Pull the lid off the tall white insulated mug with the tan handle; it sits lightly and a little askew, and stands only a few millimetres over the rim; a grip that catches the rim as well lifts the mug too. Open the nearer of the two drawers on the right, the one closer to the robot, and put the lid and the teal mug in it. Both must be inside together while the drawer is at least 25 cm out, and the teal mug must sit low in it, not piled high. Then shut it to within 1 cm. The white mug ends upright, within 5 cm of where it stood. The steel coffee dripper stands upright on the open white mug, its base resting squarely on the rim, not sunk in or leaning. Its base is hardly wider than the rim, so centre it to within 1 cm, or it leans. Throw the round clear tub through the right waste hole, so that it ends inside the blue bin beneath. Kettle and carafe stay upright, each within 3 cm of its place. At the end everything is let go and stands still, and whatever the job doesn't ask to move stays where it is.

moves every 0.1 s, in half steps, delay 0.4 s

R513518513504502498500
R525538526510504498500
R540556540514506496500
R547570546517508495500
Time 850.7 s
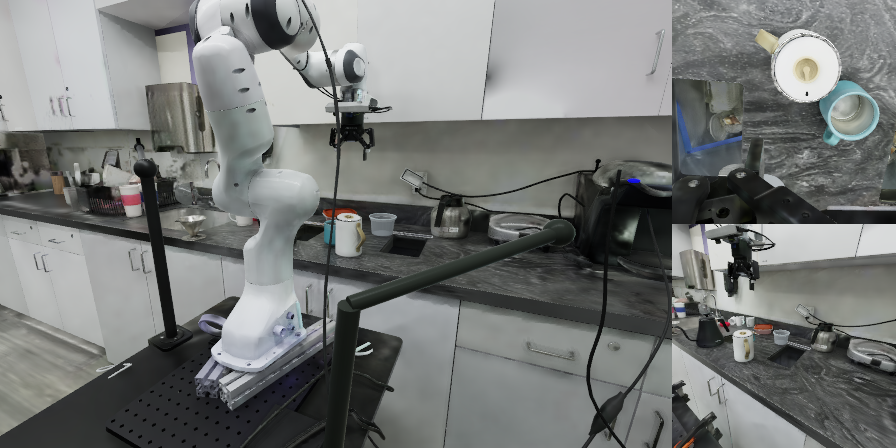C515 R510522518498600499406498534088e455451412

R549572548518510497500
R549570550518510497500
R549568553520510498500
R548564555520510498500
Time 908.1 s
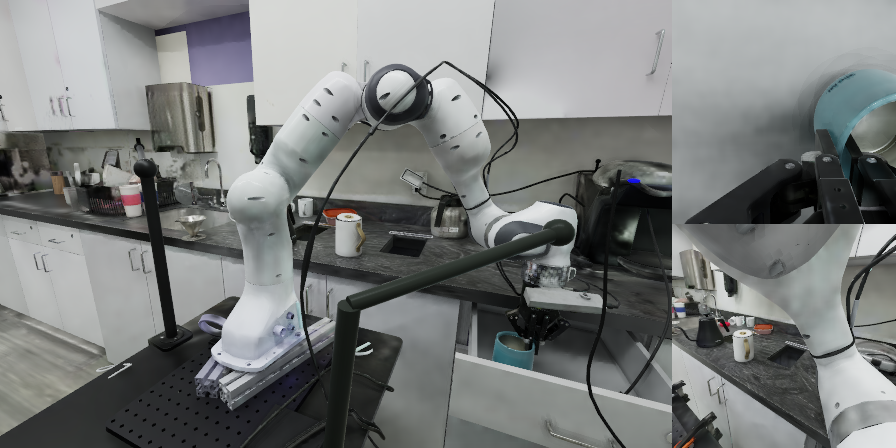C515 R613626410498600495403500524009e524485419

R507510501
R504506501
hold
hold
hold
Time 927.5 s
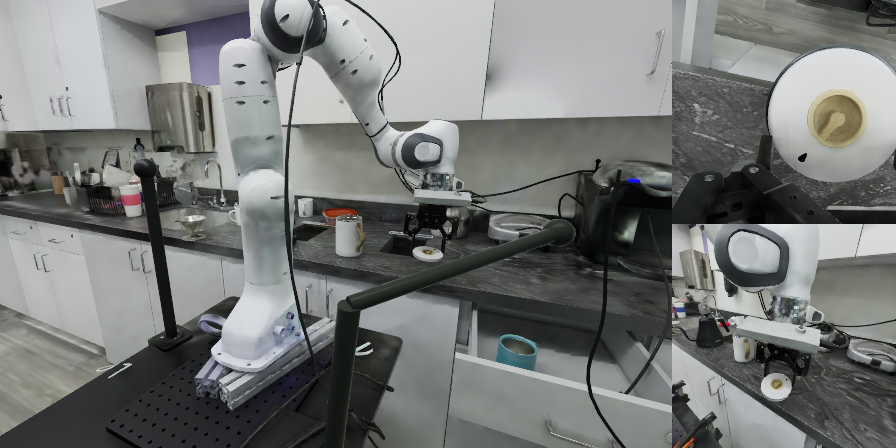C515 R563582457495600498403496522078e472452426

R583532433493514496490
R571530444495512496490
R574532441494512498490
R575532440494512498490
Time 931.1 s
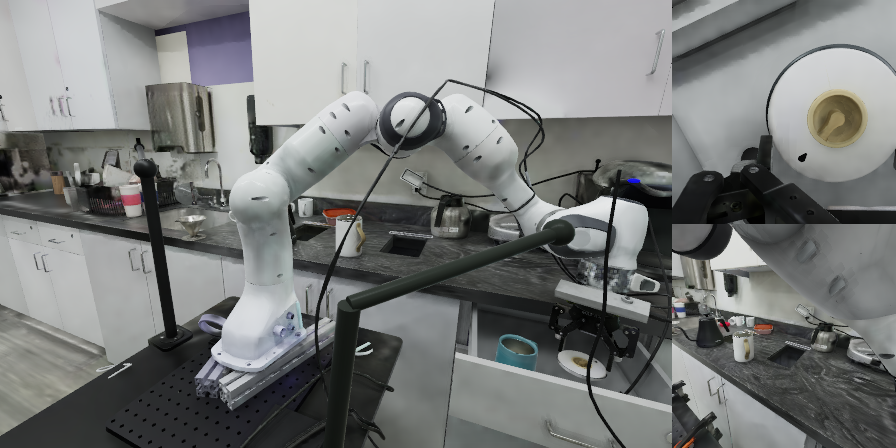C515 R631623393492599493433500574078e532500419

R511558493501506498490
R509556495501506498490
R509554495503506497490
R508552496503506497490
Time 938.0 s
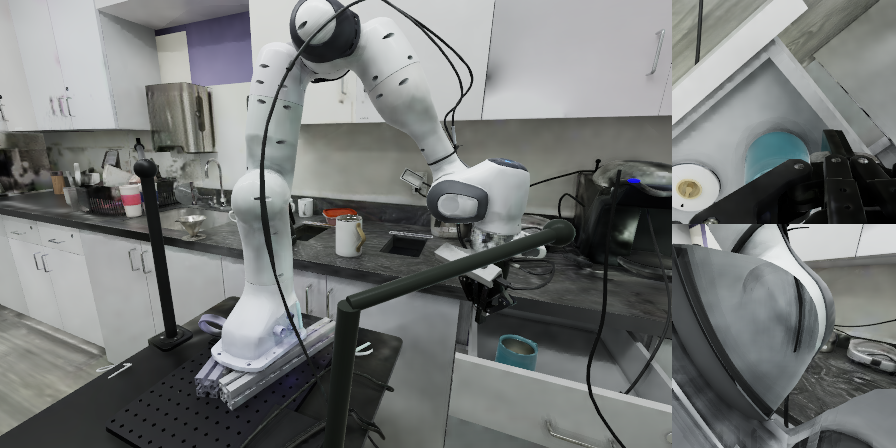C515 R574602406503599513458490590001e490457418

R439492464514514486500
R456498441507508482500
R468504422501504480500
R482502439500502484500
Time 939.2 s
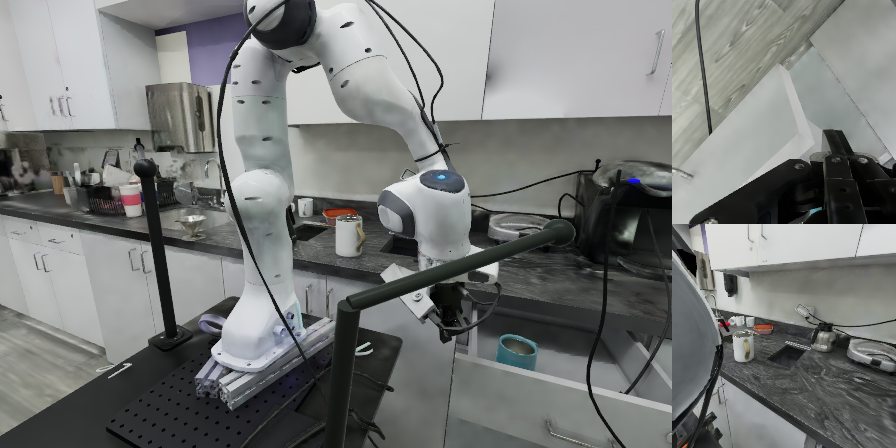C515 R553605388519596520468486594001e480454413

R573594487499496489500
R571570508504492488500
R566546523510488488500
R564526539516488487500
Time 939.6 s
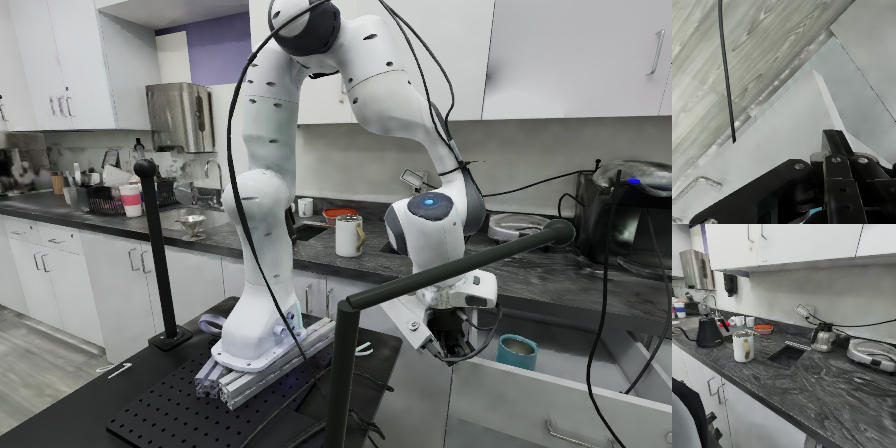C515 R555614383526595518469490595001e491459412

R563510549520488485500
R564504560521486484500
R569502577525484482500
R577500596531482481500
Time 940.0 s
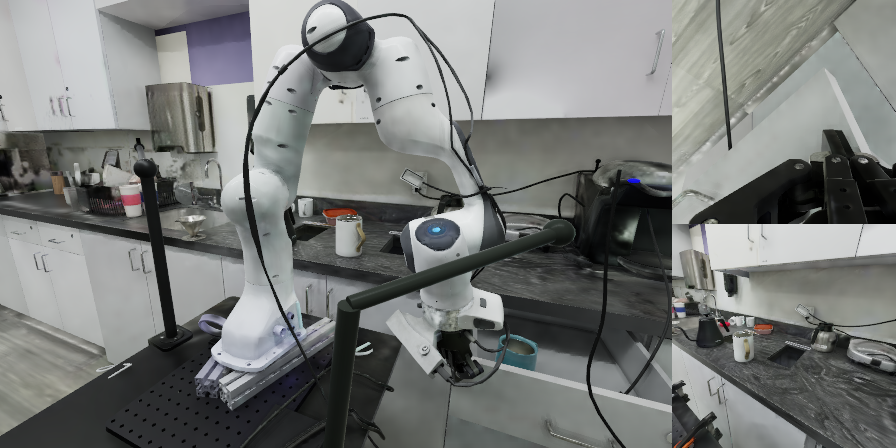C515 R560623386526594521464489593001e501464410

R582500608534480481500
R579500603531480481500e533524501
R579498603532480480500
R579498606532480480500
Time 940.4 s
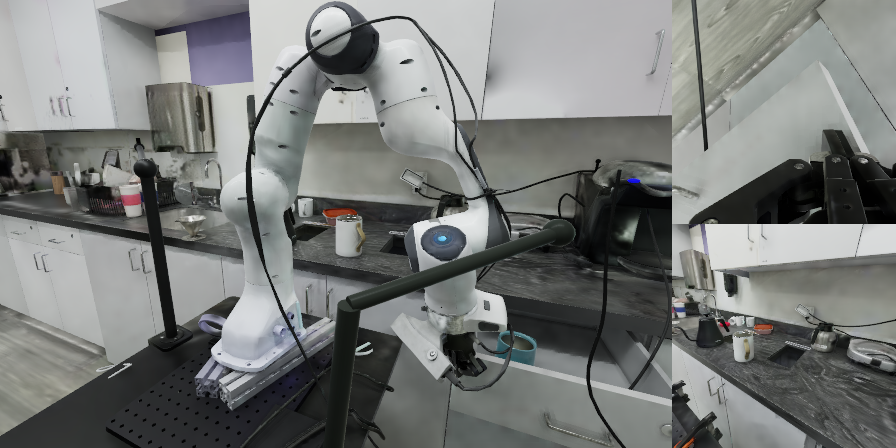C515 R563623392528591530458484589001e503465410

R574500596531482481500
R577500602531482481500
R579500606532482483500
R576500600531482481500
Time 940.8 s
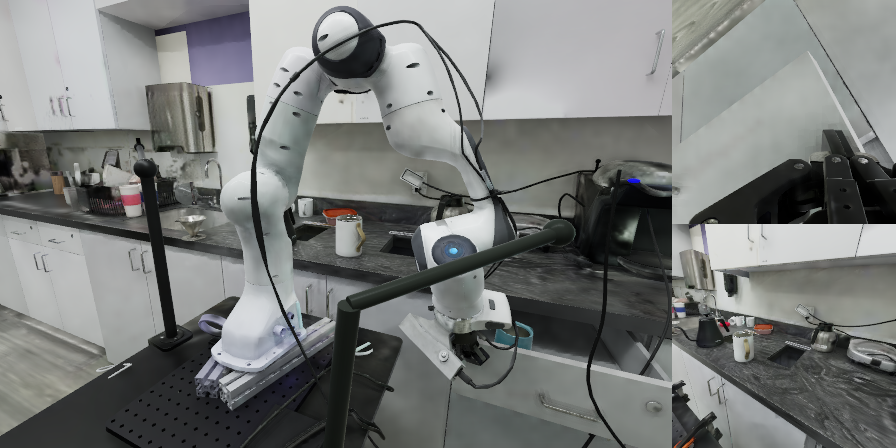C515 R569623405528585544449475582001e505467410

R577498604531482481500
R576498609534482481500
R573496601532484483500
R574496599534484481500
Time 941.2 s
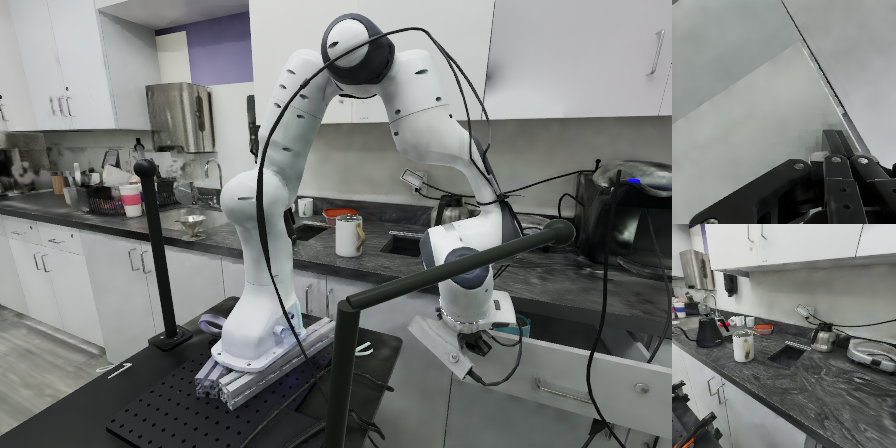C515 R574623416527578556440468574001e509470410

R570496591531486481500
R568496584530486483500
R563496572527490483500
R559496564524492483500
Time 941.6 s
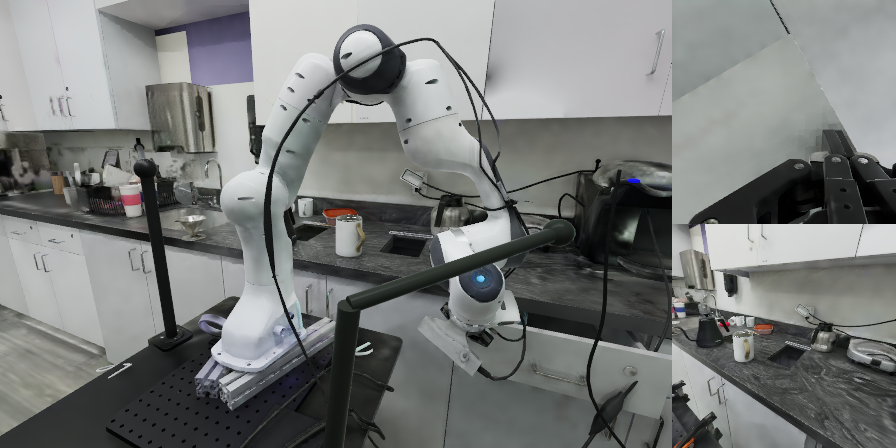C515 R579623428524570567433462564001e513473410

R554496554523494485500
R550496546520496485500
R547496541519496487500
R546494538517498488500
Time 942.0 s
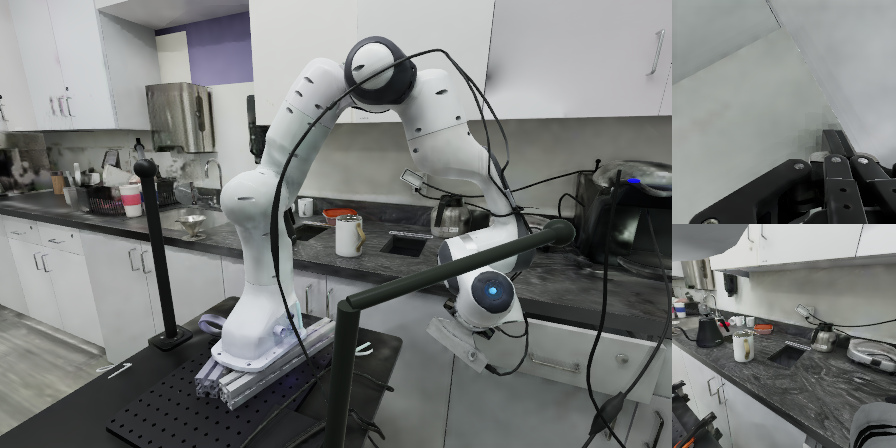C515 R583623437522564574428460556001e517477410

R546494538517498488500
R545494539517498488500
R545494537516498487500
R543494533516498487500
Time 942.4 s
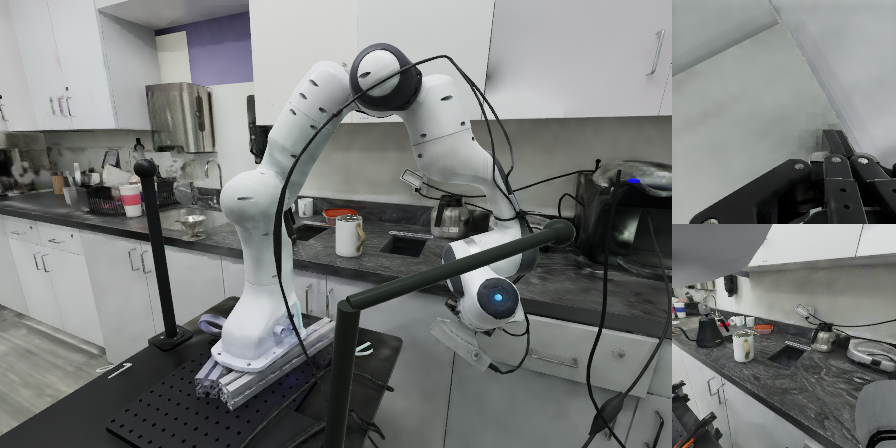C515 R585623441520560577425459552001e518479410

R540494527514500489500
R538494523513500490500
R538494520512500489500
R536494519512502489500
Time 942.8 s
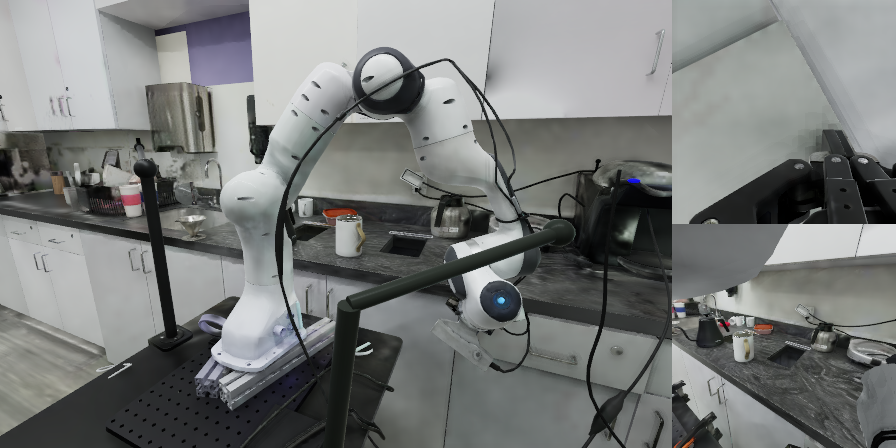C515 R586623443520558579424458550001e519480410

R536494519512502489500
R536494516510502490500
R530494511508502494500
R521496506
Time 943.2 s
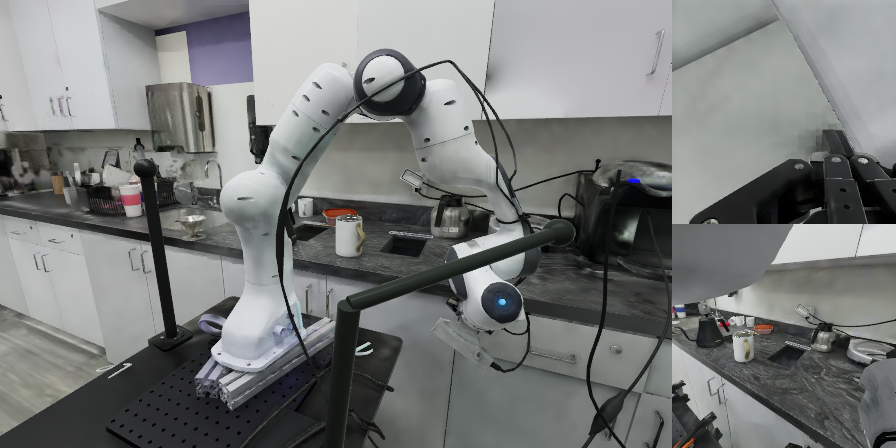C515 R586623444519557580423458549001e520481409

R509498502
R505498504
R501498506
R501498506
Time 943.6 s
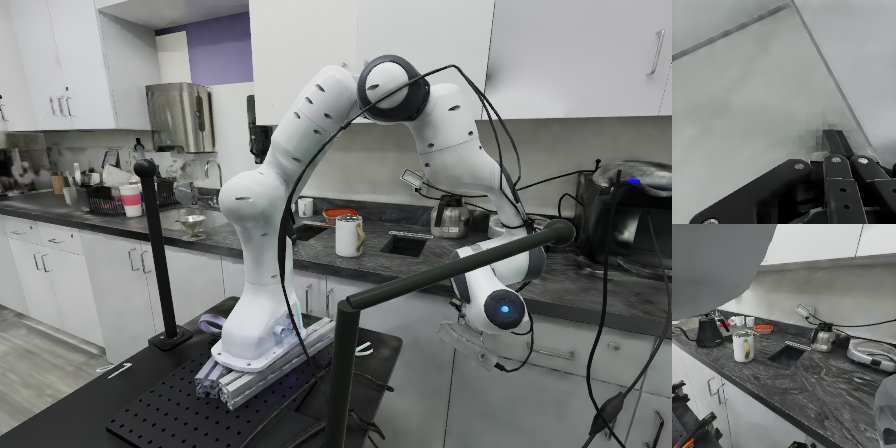C515 R590623446522553582422459547001e521483408

R501498506
R501498506
R501498506
R501498506
R501498506
R501498506
R501498506
R479480494
R460464483
R427436466
R395410448
R373396443492498504500
R388416450491496505500
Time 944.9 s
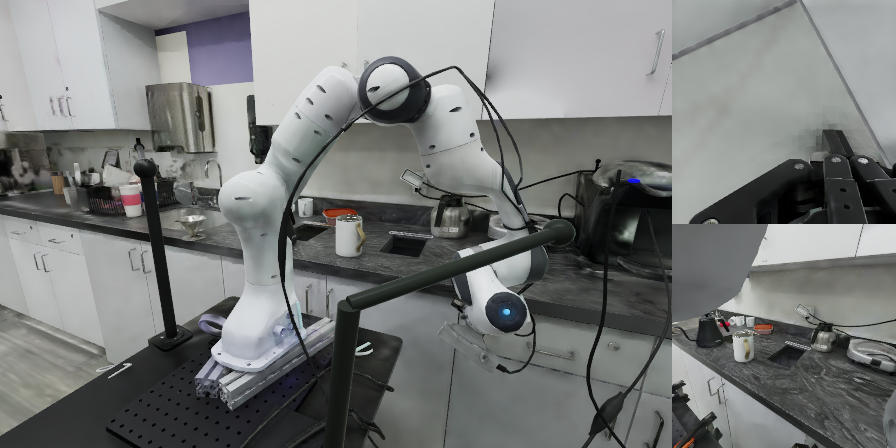C515 R591622445522552582422459547001e520482407

R385414463488492508500
R399424495479484516500
R405428518470476524500
R417430535462472531500
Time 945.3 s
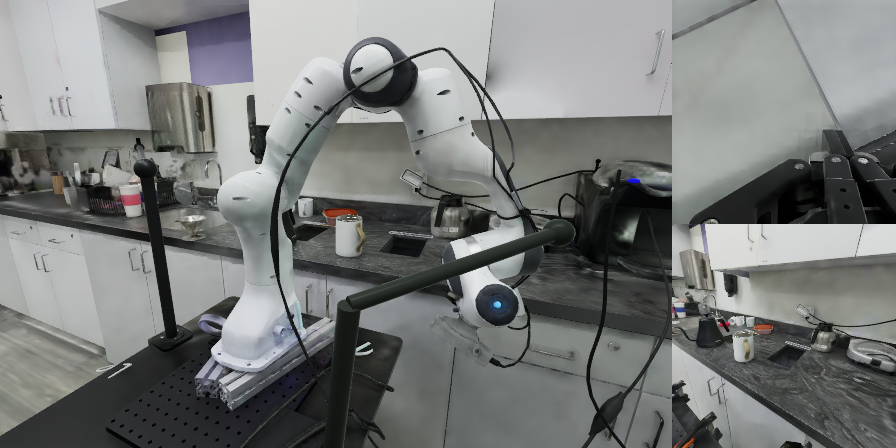C515 R583612441524551583422459548001e513475407

R426434543453470532500
R431438544452472530500
R434442539450472529500
R437448533452474528500
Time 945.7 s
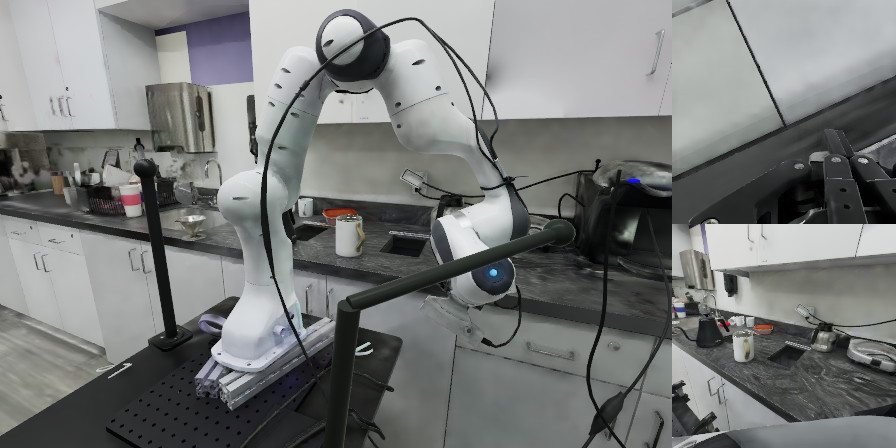C515 R574602443511558581420457542001e503465411

R440452529450474526500
R448452532451474522500
R450450539452472518500
R451448545456472510500
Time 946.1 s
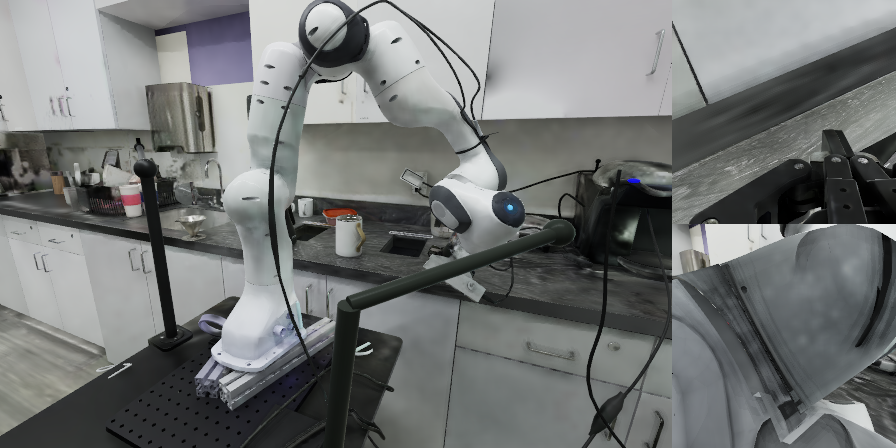C515 R567592455488572568420452536001e493459419

R453450545458472504500
R459458528464478499500
R459460526466478498500
R454460525465478495500
